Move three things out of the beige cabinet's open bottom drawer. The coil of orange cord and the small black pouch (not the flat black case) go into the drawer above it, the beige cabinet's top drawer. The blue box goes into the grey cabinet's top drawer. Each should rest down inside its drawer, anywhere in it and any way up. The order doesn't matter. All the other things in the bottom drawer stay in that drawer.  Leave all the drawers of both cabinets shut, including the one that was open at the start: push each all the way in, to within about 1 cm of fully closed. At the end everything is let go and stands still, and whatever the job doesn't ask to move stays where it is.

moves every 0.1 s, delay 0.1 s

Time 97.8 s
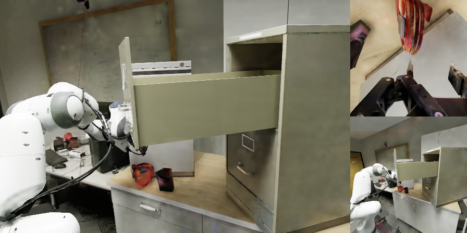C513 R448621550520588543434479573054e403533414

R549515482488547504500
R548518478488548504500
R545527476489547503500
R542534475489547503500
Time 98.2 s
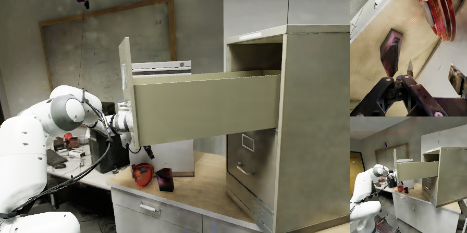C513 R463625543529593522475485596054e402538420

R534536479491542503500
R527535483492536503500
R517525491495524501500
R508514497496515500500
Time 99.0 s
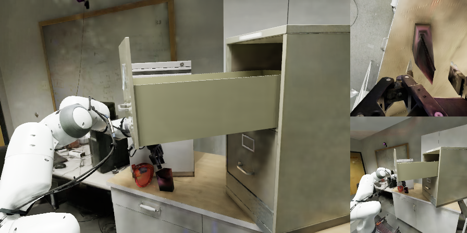C513 R474636535530595500520494598054e404548428

R501504499498503500500
R500504500
R500503501
hold
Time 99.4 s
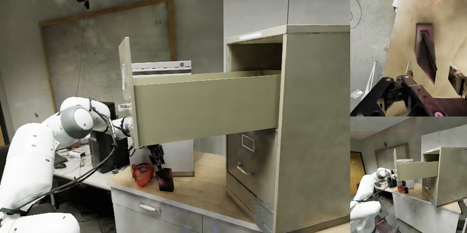C513 R475636535530595497524496597054e405550429

hold
hold
R499499499
R498499499
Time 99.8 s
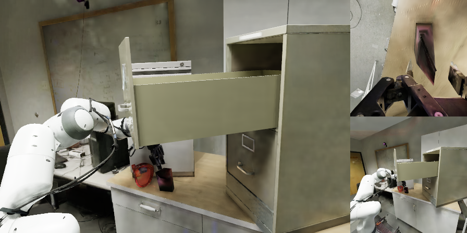C513 R475637535530595497524496597054e405550430

R498499499
R498499499
R498499499
R499499499
R499499499
R499498499
R500498499
R500498499
R500499498
hold
R500501498
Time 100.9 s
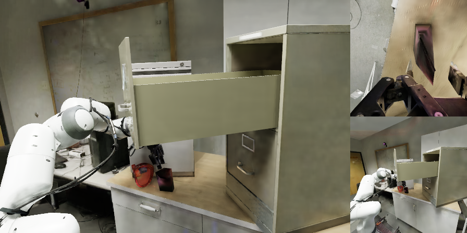C513 R474636535530595497524495597054e405550430

R500501498
R500501498
R502510499
R504518500
R507524501500499500500
R510528503
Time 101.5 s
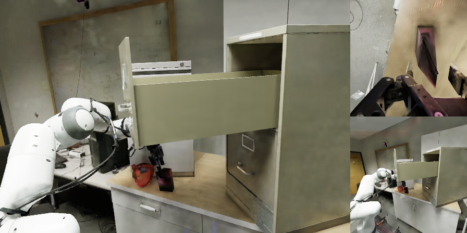C513 R474638534528596496524497597054e406550430

R513530505
R513531506501498498500
R513531507502498498500
R512530507502498498500
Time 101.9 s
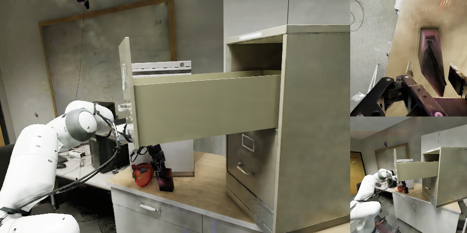C513 R476645534528596496524497597054e407552431

R510522507502498498460
R508514507502498499460
R506507508502498499460
R504504507502498499460
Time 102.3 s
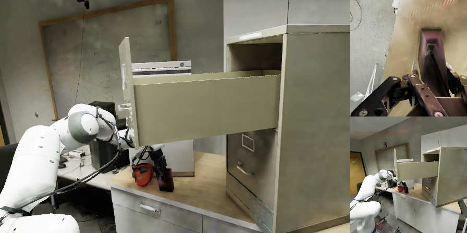C513 R478651533529596496524497597037e408554432

R504504507501498499468
R504504507501498499476
R504504507501499499478
R504504506501499499478
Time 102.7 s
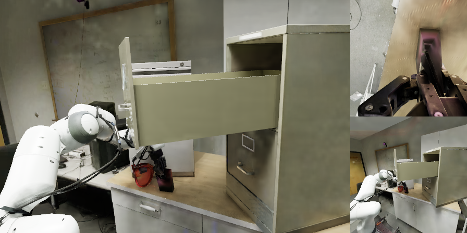C513 R478651534529596496523497597022e408555432

R504504506501500499478
R503504505
R503504503
R502504502
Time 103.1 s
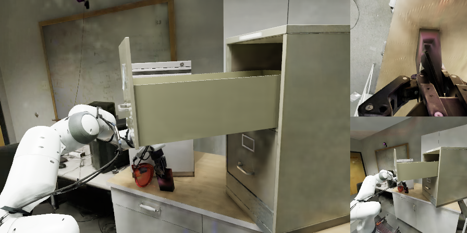C513 R478651535529596497522496597021e408555433

R501504501
R501504500
R501504500
R501504500
R501504500
R501504500
R501504500
R501504500
R501504500
R501494500
R501484499
R499466499500499501490
R496449499499497501490
R486427497497489504490
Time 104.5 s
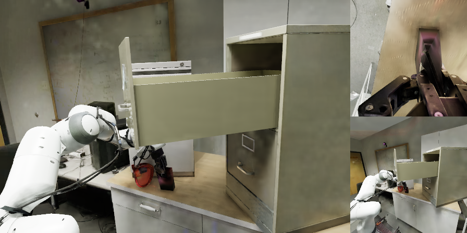C513 R479649537530595499521495598021e408555433

R475410493494482507490
R466400490494477508490
R460397488494474508490
R457399486494473506490
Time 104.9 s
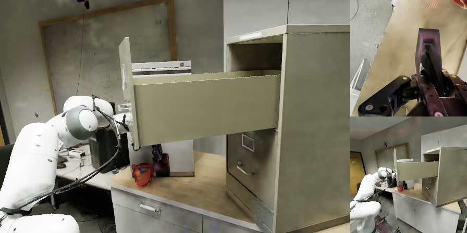C513 R473628539525597501504498600021e408549428

R456402485495473504490
R457405484496474501490
R458407483497475499490
R460407480498475497490
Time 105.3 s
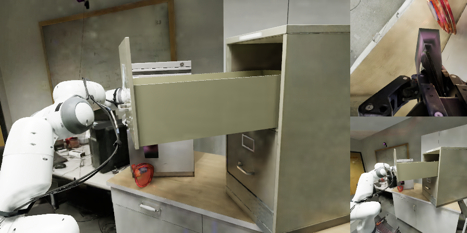C513 R460600539519598506475499597021e408540421

R461407478498476495490
R464405475500477493490
R467405473501478491490
R471404470503479490490
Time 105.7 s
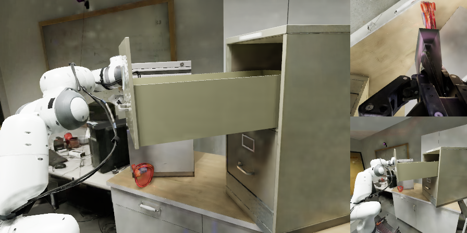C513 R448574538521597514451498587021e407533414

R474404468503480489490
R478404466504481487490
R482404466505481485490
R486404466506482484490
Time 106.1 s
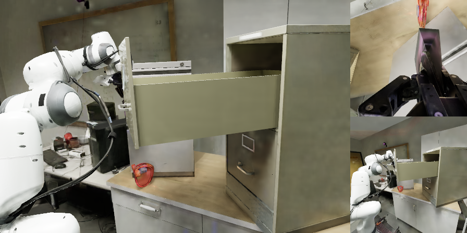C513 R440547534526593526433499574021e405527405

R489404466506482483490
R495404466506482481490
R501404467507481480490
R517409467507479480490
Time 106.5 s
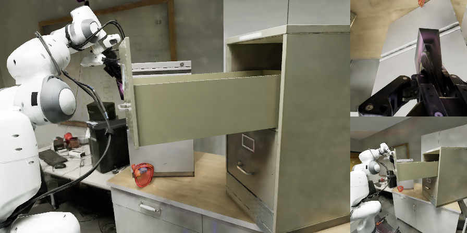C513 R436519528534585541419505558021e404523397

R532413468507477481490
R550427466505475484490
R563440463504475486490
R568458456501475490490
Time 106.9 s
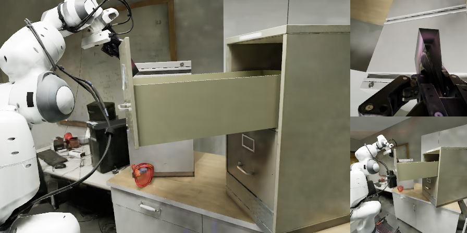C513 R443494520536575555409516537021e407520391

R569470449498476492490
R564484438495476494490
R559492430493476495490
R549506421489475497490
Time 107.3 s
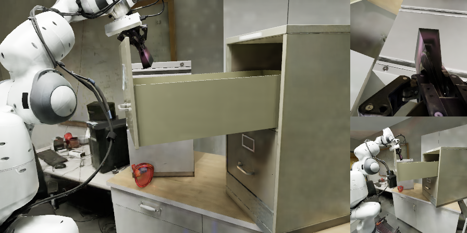C513 R465485507527573563404525513021e413518384

R542515415486474498490
R529531417483471500490
R520543422481468501490
R504555441480466504490
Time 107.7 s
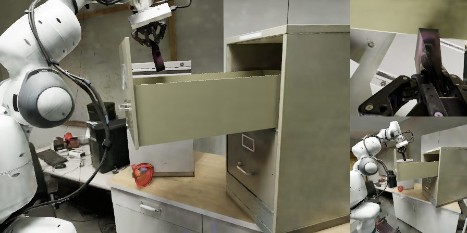C513 R479490484513581557405528483021e418517378

R493564457479466506490
R483566473481467507490
R480565483482469508490
R477563487484470510490
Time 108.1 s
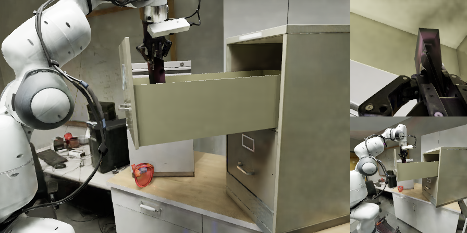C513 R478508473492591540417516446021e420518378

R477560486485472511490
R482552487489478509490
R487544488492484507490
R489533489495490505490
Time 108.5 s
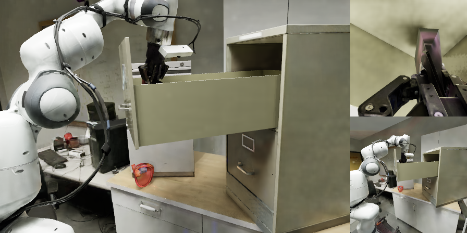C513 R473527473475594522435501424021e421519383

R490525488497494504490
R492517488498497502490
R493512488
R494509487
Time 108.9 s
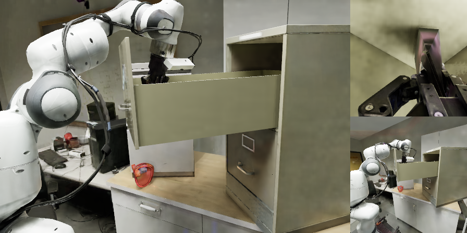C513 R472536474470594517441496419021e421519384

R493508486
R493505486499500500532
R493503486499500500532
R493503487499500500532
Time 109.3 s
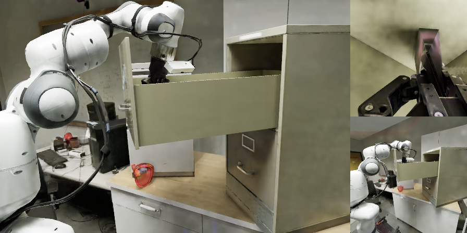C513 R472538473470594517441496419026e421519382

R494503488499500499524
R494502488499500499515
R494501487498500499507
R495500489
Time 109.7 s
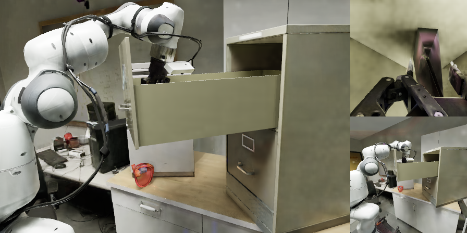C513 R472539473470594517442496419054e420518381

R496500492
R498500496
hold
hold
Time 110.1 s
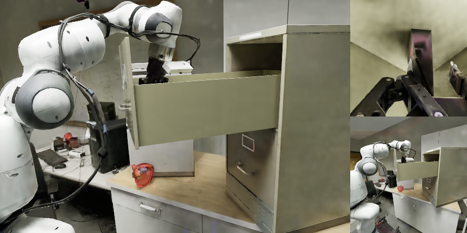C513 R470538470470594517442496419054e419518378

R500501502
R501501501
hold
hold
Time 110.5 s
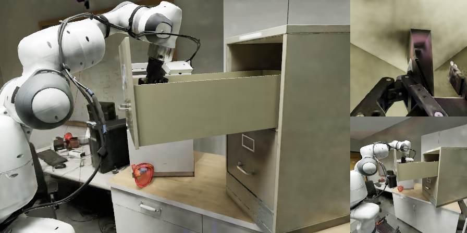C513 R470539470470594516441495419054e419518377

hold
hold
hold
hold
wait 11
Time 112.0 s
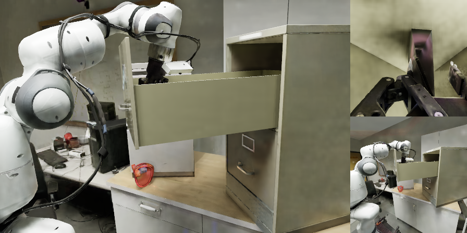C513 R470539470470594516441495419054e419518378

hold
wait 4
R503487497
R507475495
R510460498503502500500
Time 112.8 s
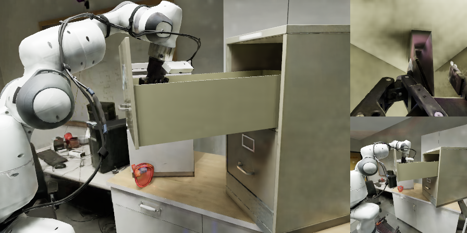C513 R471537470471594516441495420054e420518379

R513451503505505499500
R513441516512513497500
R513433528517521495500
R509424539522528494500
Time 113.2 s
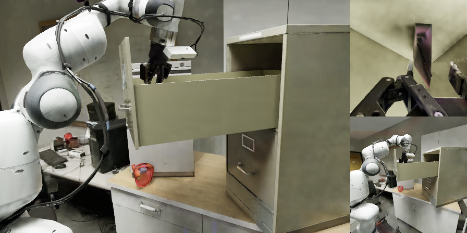C513 R475523470473593525435502424054e423520383

R507416546526533494500
R498414550528535495500
R488414551527536496500
R476426550524535498500
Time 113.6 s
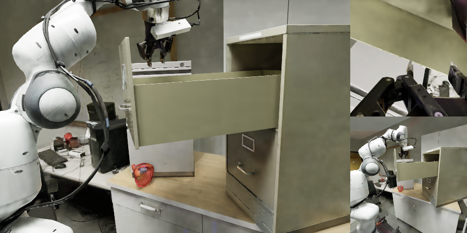C513 R478500484495585553415524453054e421519382

R468437549521533499500
R460456549517530500500
R455472548514528501500
R449493544509526501500
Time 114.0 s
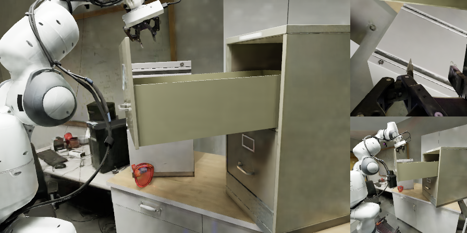C513 R470480499519572567406534490054e416518382

R445508539506525502500
R441527535503524502500
R439540532501524502500
R442557529499523502500
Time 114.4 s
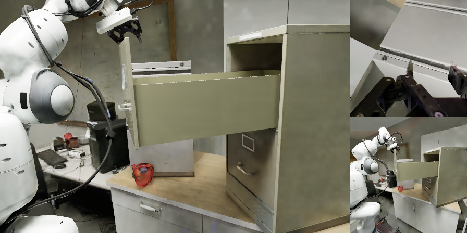C513 R456481510535569563407533515054e411518384

R446569527498522502500
R458581524496520503500
R468589522495519504500
R479593520494516505500
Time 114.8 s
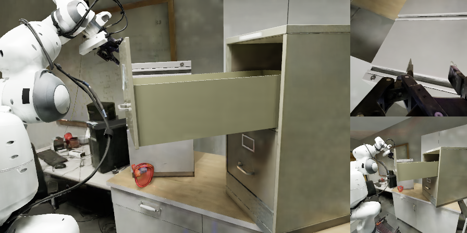C513 R439502521548572550413531538054e406518386

R486594519494514506500
R491593519495512506500
R493592520496511506500
R496592521497509507500
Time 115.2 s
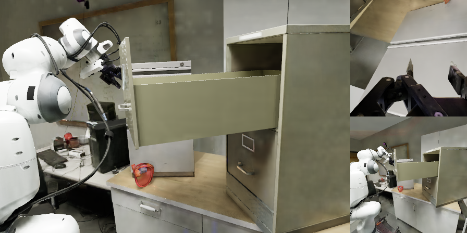C513 R436530528550579536418529550054e404520391

R499593521498508508500
R500595520498508510500
R500595519498507511500
R500595518498507512500
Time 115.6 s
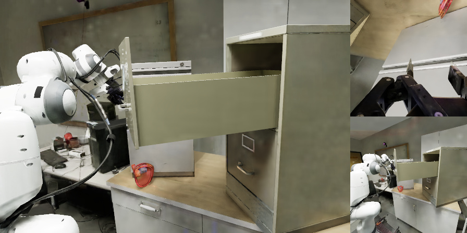C513 R439558535548583527422526557054e405523398

R499595517499506513500
R499595516499506513500
R499595515500506514500
R499595514500506514500
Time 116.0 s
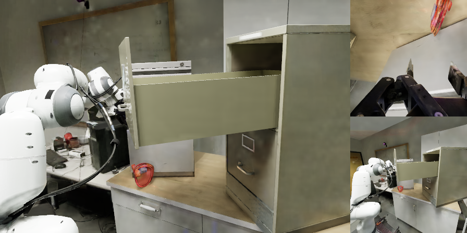C513 R442587541541589521425520562054e406528407

R499594514501505514500
R498588512501505514500
R497582510501505513500
R495565508501504511500
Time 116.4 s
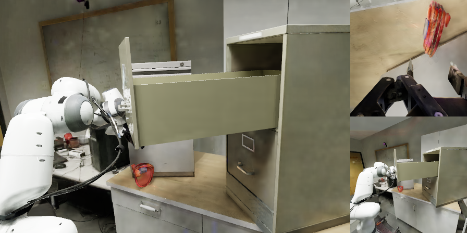C513 R446615545531593518427512567054e409535415

R492550506502503509500
R489528504502502507500
R487512502502501505500
R486502501502500504500
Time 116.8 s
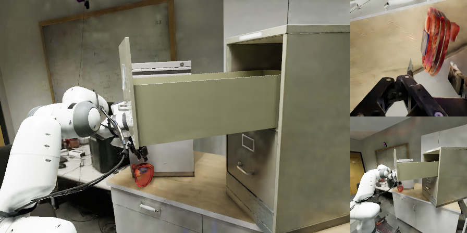C513 R448631547526595516428508569054e412540421

R485498501502500504500
R486498500502500503500
R487498500502500503500
R489498499
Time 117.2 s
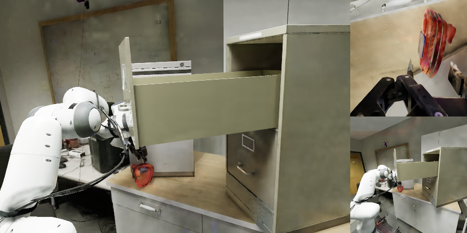C513 R447632547525595517428506570054e412540421

R493498497
R497499496
R499499495
R500500495
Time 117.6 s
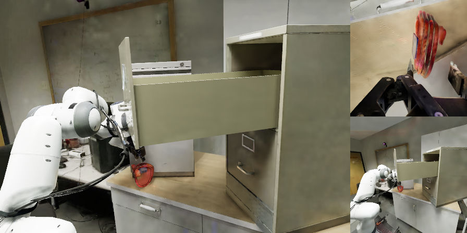C513 R445631548523596518428504570054e412540421

R499501496
R499501498
hold
hold
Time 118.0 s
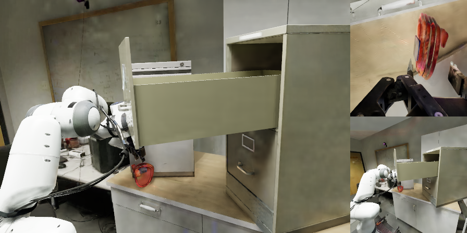C513 R444631547523596518428504570054e412539420

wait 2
R503508503
R506516506500502500500
R508524508
R510529510
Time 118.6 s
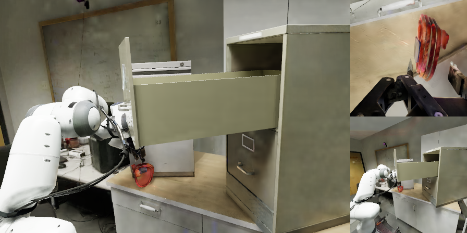C513 R445632547523596518429504570054e412539420

R510532512
R510532512
R510530513
R510528514
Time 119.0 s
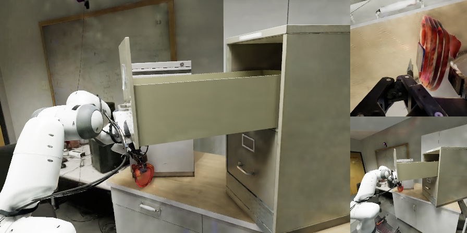C513 R447641547522596517429504571054e413542423

R508520513500500499460
R506512512500500499460
R504506512501500499460
R504502511501500499460
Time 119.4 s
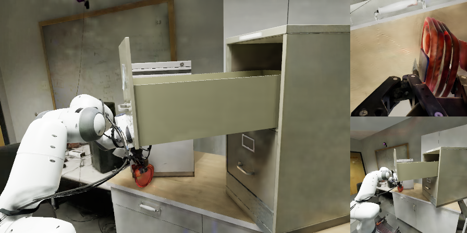C513 R448646548522596517429504571036e414545425

R504503510500500499468
R504503509500500499473
R504503509500500499475
R503503507500500499475
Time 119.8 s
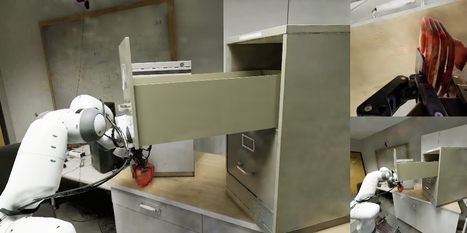C513 R448646549522596518429503571025e414545425

R503503504499500499475
R503503502
R502503501
R502503500
